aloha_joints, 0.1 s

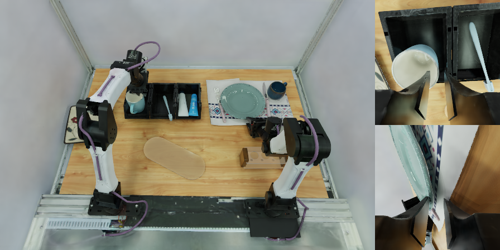R joints -2 106 25 50 -6 86, 396 -269 20, 85 7 -52, -52 -5 -85, 23. L joints -9 118 105 -47 -2 -5, 479 236 126, 47 -3 -88, -6 -100 0, 25. Camera -172 10 947, 51 2 -86, 2 -100 -1
[-0.153, 2.065, 1.825, -0.823, -0.043, -0.081, 0.29, -0.041, 1.855, 0.442, 0.873, -0.103, 1.505, 0.27]

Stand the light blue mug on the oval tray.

[-0.150, 2.093, 1.768, -0.741, -0.035, -0.068, 0.28, -0.054, 1.654, 0.380, 0.759, -0.144, 1.500, 0.28]
